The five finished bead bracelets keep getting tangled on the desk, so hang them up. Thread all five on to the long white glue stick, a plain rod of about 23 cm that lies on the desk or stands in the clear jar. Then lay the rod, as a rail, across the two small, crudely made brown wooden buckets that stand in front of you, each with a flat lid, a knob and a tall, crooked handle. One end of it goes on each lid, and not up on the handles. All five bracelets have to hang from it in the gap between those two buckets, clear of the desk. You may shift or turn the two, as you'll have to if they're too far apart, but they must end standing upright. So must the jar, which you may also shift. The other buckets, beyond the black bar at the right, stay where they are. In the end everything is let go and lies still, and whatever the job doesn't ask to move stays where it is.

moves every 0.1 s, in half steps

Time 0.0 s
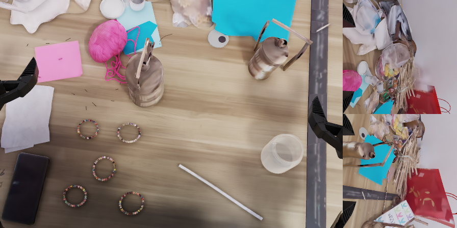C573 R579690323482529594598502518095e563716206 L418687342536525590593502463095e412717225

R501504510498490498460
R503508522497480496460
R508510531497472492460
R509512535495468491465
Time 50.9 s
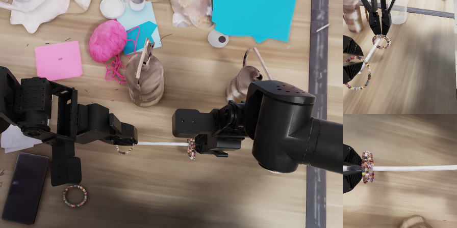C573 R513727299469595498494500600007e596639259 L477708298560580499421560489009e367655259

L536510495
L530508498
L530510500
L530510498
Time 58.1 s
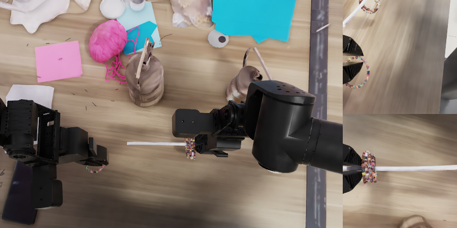C573 R513727299469595498494500600007e596639259 L462716289545589498411544489010e362653251

L568434555501498465492
L556452537500500472492
L540468527499500482492
L522482513501500490492e507514509
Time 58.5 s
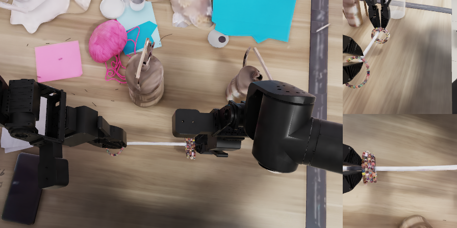C573 R513727299469595498494500600007e596639259 L472708296559580498420559489010e365654256

L509490505e502512502
hold
hold
hold
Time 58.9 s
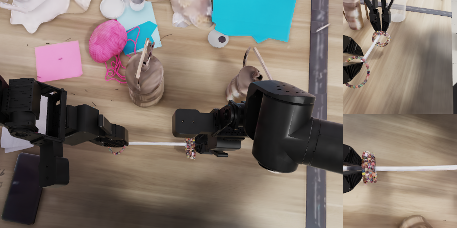C573 R513727299469595498494500600007e596639259 L472707297560580498421560489010e365656256

hold
L514502498
L528506498
L548512497
L556516498
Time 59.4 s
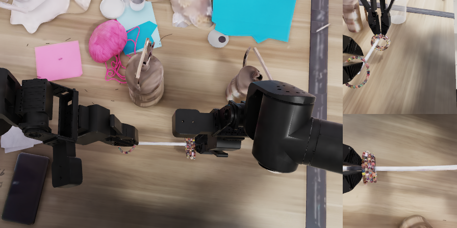C573 R513727299469595498494500600007e596639259 L479709297560580499421560489010e368658260

L540512496
L532510498
L533510501
L532510500
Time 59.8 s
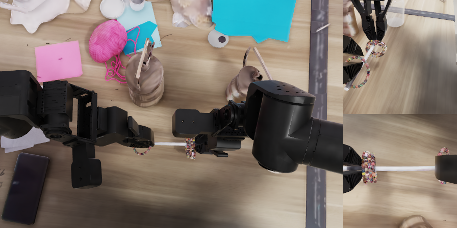C573 R513727299469595498494500600007e596639259 L486710297561580498421560490010e372661265

L524510501
L516508502
L514506500
L514504502
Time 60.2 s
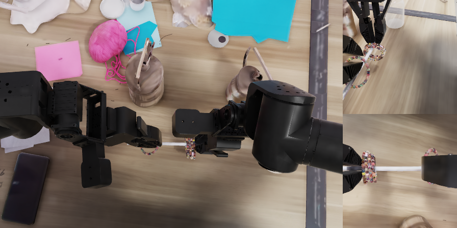C573 R513727299469595498494500600007e596639259 L490711297561580498421560490010e375662267

L514506500
L514506502
L514506500
L508504501498500502514
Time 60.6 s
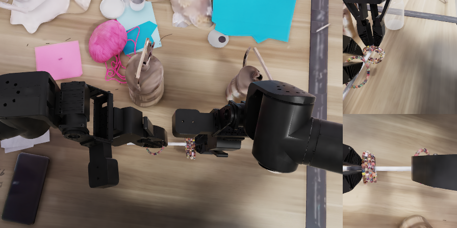C573 R513727299469595498494500600007e596639259 L493712298560580498420560490010e377664269

L504504499498500502509
L502500500500500500506e504510499
hold
hold
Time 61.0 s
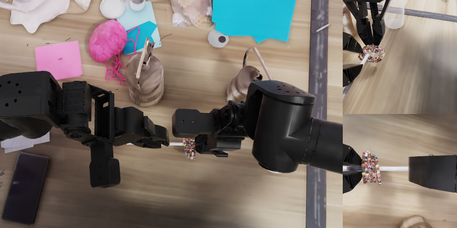C573 R513727299469595498494500600007e596639259 L493713298560580498420559489017e377665269

hold
hold
L488492498500500498507
L473484496500500498507
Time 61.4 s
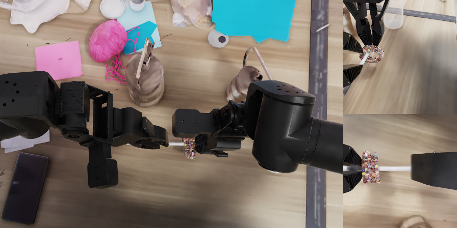C573 R513727299469595498494500600007e596639259 L491712297560580498420560490020e376664268

L451474499500500500506
L441466496
L446470502
L447472497
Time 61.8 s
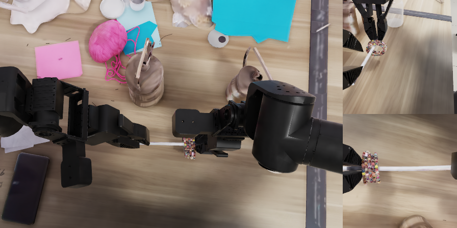C573 R513727299469595498494500600007e596639259 L481706296560580497421560490024e369659261

L440470492
L436470493
R509492507499500496494 L436472491
R516484514499502492494 L436472487
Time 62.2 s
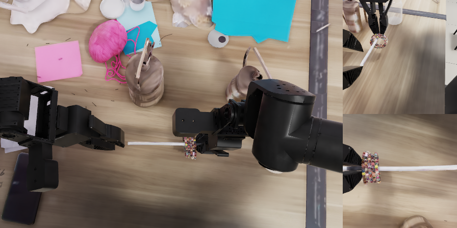C573 R514726300471596497494501600007e595638260 L468700293560580497420560490024e362653252

R517482520499504492494 L438472489
R526472525496504488494 L438472487
R537460535496506482494 L434472487
R533464536500506484494 L446478491
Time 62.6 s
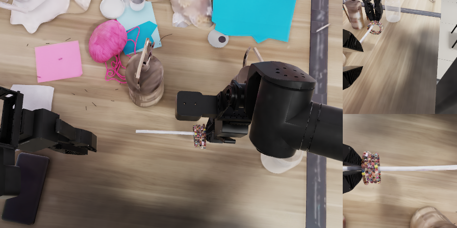C573 R520720305480598496497504600007e592632262 L456695290560580497420560490024e358648242

R534464538498506484494 L461484495
R540460539495506480494 L467486495
R532464540500506484494 L473488498
R523472545498506486494 L486494502
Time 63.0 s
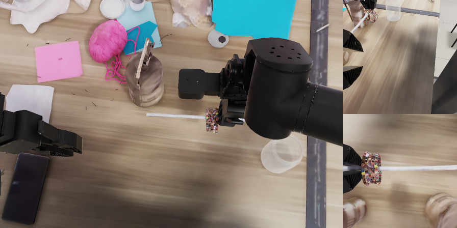C573 R526713312491599494501506600007e586625264 L451693289560580497421560490024e356645237

R522474557496506484494 L494498503
R507484568500504488494e454498531 L496500503
R494498561501502492494e459512528
R491508536
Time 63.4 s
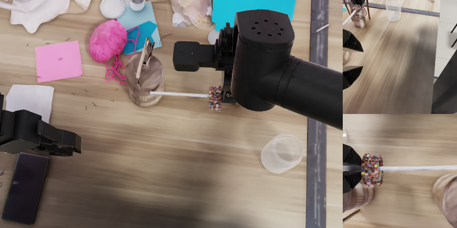C573 R527710324499600493504507600007e578624270 L450692289560580497421560490024e356645237

R492508531
R496508529
R494508527500500498494
R497506521
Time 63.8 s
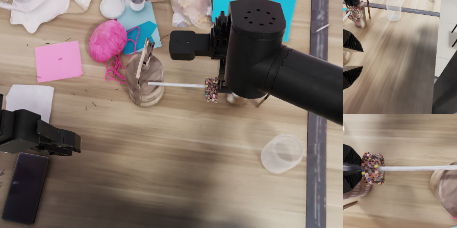C573 R525711329499600493504507600007e574626272 L450692289560580498420560490024e356645237

R496508515
R498508514
R498506512500500498494
R498506512
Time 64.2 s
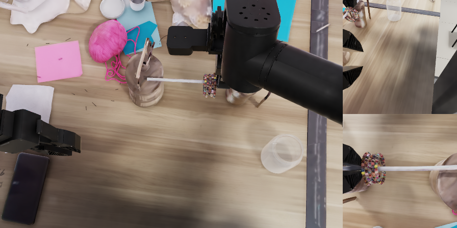C573 R525712333500600494504506600007e571627274 L450692289560580498420560490024e356645237

R495506511
R497506510
R499504506
hold
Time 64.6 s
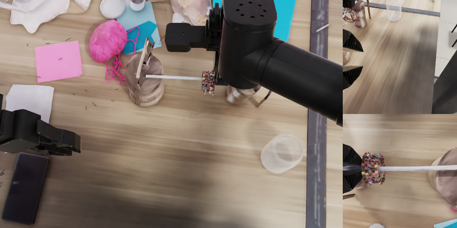C573 R524713334500600494504506600007e569627274 L450692289560580498420560490024e356645237

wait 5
R502502498
R501506496
R501508496
R504508499
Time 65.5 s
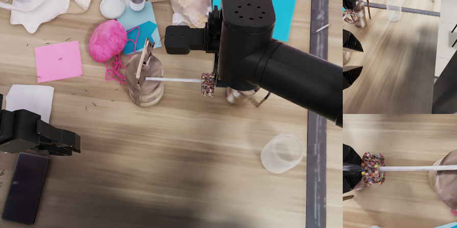C573 R524714334501600493503507600007e570628275 L450692289560580498420560490024e356645237

R504506501
R504508501
R502508502
R502506502
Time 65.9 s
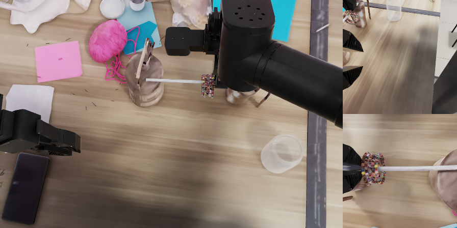C573 R524715333501600493504507600007e570628275 L450692289560580498420560490024e356645237

R500500500
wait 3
R500500500500500500516
R500500500500500500516
R500500500500500500513
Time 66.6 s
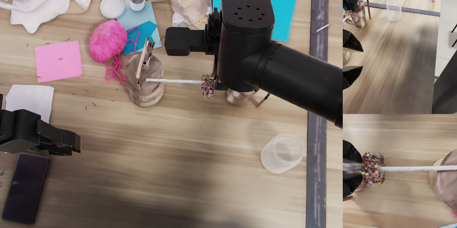C573 R524716333501600493504507600019e570629275 L450692289560580498420560490024e356645237

R500500500500500500506
hold
hold
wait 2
R500480500
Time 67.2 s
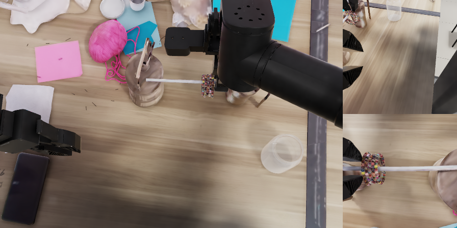C573 R524715333501600493504507600022e570628274 L450692289560580498420560490024e356645237

R500460498
R501438490500500500538
R499424482500500500538
R496410470502500500529
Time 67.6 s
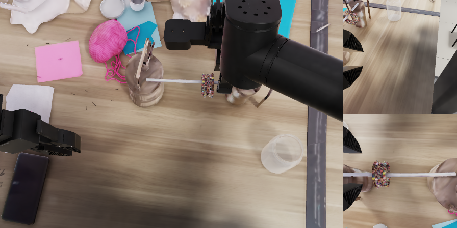C573 R524703330501600493504507600053e571621272 L450692289560580498420560490024e356645237

R494402458502500502512
R495420464e519466477
R497442476e512480484
R496474486
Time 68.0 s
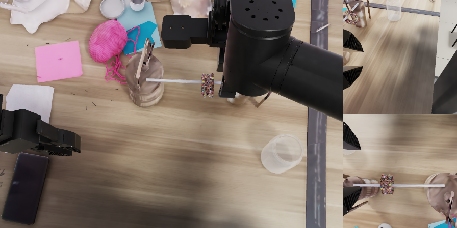C573 R523689324500600493504507600060e574614268 L450692289560580498420560490024e356645237

R497490496
hold
hold
hold
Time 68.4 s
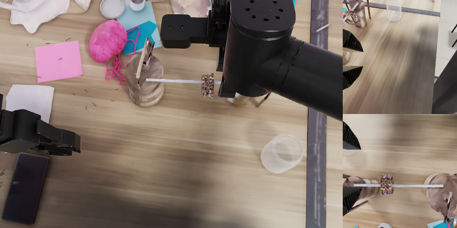C573 R523688324500600494504506600060e575614268 L450692289560580498420560490024e356645237

hold
hold
hold
hold
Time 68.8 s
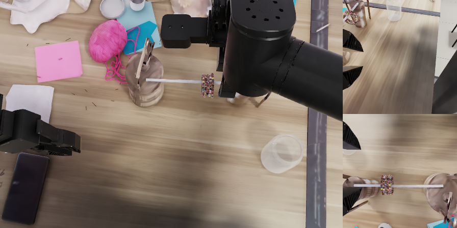C573 R523688324500600493504507600060e575614268 L450692289560580498420560490024e356645237

hold
hold
hold
hold
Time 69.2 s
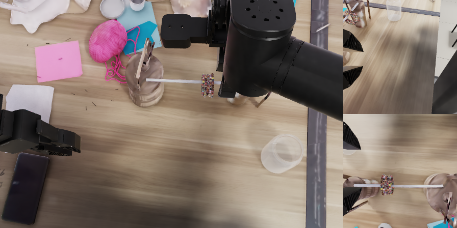C573 R523688324500600493504507600060e575614268 L450692289560580498420560490024e356645237

done
